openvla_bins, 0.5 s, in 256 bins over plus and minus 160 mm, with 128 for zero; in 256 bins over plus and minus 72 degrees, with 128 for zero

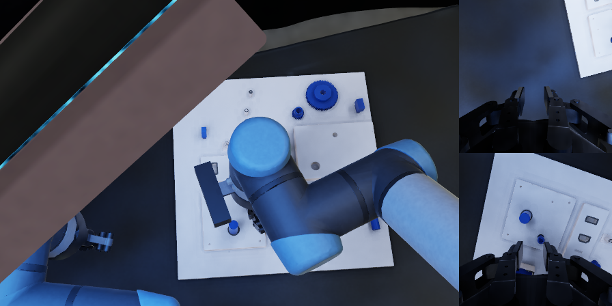R 37 86 988, 0 33 94, -34 -89 31, 27. L -220 127 867, 2 23 97, 98 18 -6, 27. Camera 1058, 0 -33 -94

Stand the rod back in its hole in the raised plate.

116 144 135 128 123 115 82 128 128 128 128 128 128 81
